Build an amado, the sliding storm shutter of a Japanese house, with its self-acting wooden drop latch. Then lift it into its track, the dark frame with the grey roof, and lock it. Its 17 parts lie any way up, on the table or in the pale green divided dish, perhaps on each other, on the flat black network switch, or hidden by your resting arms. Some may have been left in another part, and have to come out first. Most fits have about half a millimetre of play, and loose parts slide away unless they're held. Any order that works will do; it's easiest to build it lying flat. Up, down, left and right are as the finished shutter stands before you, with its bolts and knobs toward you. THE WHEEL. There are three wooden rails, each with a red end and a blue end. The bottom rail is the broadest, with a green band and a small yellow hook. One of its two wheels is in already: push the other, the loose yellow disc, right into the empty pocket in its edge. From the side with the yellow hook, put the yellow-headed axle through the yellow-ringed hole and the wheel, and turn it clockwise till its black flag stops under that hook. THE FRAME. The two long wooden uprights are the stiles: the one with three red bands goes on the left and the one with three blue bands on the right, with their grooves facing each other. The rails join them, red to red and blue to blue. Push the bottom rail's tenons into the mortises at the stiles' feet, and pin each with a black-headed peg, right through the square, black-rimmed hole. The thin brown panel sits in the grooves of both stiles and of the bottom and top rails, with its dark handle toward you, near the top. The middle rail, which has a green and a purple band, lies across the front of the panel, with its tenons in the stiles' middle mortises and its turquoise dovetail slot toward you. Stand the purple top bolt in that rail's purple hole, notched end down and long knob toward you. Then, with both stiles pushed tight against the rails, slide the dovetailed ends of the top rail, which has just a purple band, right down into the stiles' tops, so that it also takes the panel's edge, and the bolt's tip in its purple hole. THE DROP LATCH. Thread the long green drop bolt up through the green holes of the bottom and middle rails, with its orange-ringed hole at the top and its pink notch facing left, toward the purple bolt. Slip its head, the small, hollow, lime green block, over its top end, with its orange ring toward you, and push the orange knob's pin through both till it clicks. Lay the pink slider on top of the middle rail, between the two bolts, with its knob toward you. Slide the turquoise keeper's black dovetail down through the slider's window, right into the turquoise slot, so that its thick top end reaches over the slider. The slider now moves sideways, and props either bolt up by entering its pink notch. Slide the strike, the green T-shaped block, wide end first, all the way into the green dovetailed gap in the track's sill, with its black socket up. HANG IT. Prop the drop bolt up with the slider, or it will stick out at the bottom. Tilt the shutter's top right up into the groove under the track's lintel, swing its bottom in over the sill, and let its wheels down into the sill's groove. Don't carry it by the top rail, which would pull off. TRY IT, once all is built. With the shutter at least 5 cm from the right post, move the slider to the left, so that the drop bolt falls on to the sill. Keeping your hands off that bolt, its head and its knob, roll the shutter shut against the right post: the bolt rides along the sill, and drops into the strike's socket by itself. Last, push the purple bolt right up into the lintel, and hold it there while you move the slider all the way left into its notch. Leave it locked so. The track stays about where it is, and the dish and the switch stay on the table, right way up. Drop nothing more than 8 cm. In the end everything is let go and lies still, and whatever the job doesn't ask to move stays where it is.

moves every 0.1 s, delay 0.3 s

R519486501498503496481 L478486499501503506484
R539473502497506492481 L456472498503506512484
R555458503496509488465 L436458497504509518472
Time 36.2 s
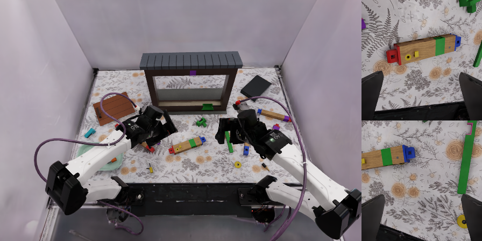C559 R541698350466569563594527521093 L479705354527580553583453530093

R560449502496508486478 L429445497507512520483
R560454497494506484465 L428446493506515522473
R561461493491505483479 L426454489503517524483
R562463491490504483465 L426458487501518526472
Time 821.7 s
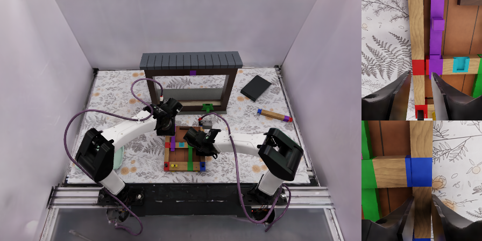C559 R519735347502588547600500495020 L477718359501593538600499498033

R507507497498503498490 L506515469476498504500
R507507497499503498490 L499499477487499500500
R506507497499503498490 L496490483493499499500
R506507497499503498490 L497490486495499499500
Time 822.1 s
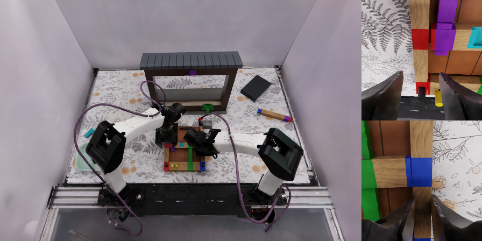C559 R519735347502588547600500495020 L477727348494599508600506500045

R507507497499503498490 L497490488496499499500
R507507497499503498490 L497491490496499500500
R506507497499503498490 L497493493
R507507497499503498490 L498497496
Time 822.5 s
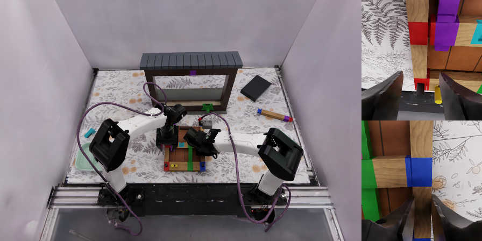C559 R519735347502588547600500495020 L477727345493600503600507500045

R507507497498503498490 L498500498
R507507497498503498490
R507507497498503498490
R506507497499503498490
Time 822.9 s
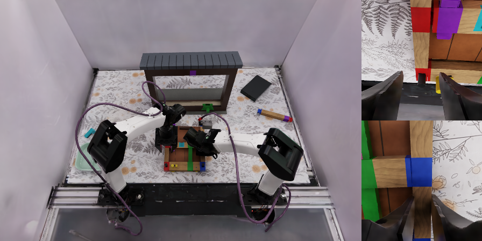C559 R519735347502588547600500495020 L476725343494600500600506500045

R506507497499503498490
R506507497499503498490
R506507497499503498490
R506507497499503498490
R506507497499503498490
R506507497499503498490
R506507497499503498490
R506507497499503498490
R506507497499503498490
R507507497499503498490 L501510500
R507507497499503498490 L501516500
R507507497498503498490 L500521500
R507507497498503498490 L499520499
R507507497499503498490 L499520499
R506507497499503498490 L499519499
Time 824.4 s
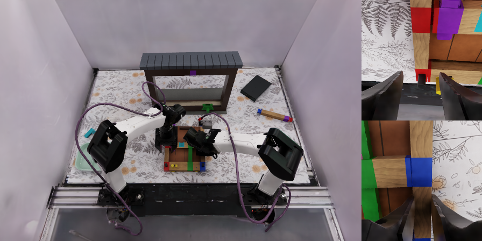C559 R519735347502588547600500495020 L476727343494600500600506501045

R506507497499503498490 L498520498
R506507497499503498490 L498520497
R507507497499503498490 L498520497
R506507497499503498490 L498519497
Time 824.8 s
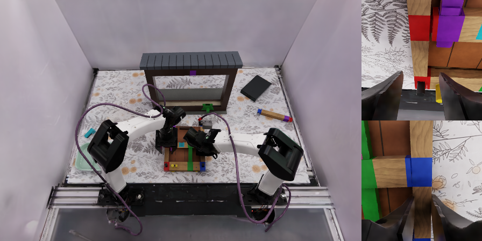C559 R519735347502588547600500495020 L476729343495600501600505501045

R507507497499503498490 L497518498
R507507497498503498490 L497515498
R507507497498503498490 L497512497
R507507497498503498490 L497511496
